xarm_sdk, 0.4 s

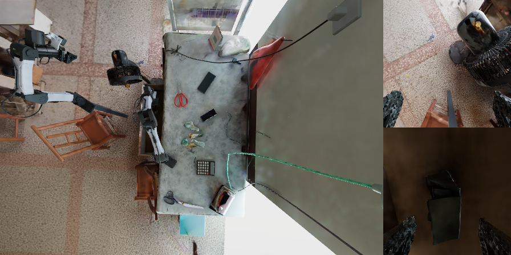R 322 -39 89, -1 -2 -100, 53 -85 1, 67. L 272 445 559, 48 0 -88, 2 -100 2, 94. Camera 265 -482 1540, 4 3 -100, 55 -83 0
right.set_servo_cartesian([322.1, -39.3, 88.9, 179.4, 0.8, 31.8])
right.set_gripper_position(604)
left.set_servo_cartesian([271.8, 445.5, 558.9, 179.0, -28.5, 1.7])
left.set_gripper_position(849)

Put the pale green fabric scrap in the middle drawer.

right.set_servo_cartesian([322.8, -37.7, 117.0, 179.4, 0.8, 31.8])
right.set_gripper_position(783)
left.set_servo_cartesian([271.6, 445.3, 559.0, 179.0, -28.5, 1.6])
left.set_gripper_position(850)
